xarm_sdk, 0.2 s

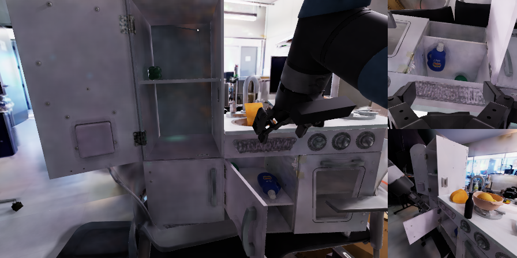R 561 63 13, 51 -21 -83, 23 97 -11, 84. Camera 198 399 152, 92 -30 -24, -32 -95 -4
arm.set_servo_cartesian([561.3, 62.8, 12.6, -172.5, 33.0, 170.9])
arm.set_gripper_position(840)

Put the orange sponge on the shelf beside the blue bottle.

arm.set_servo_cartesian([564.8, 52.1, 16.6, -178.8, 35.6, 163.5])
arm.set_gripper_position(841)
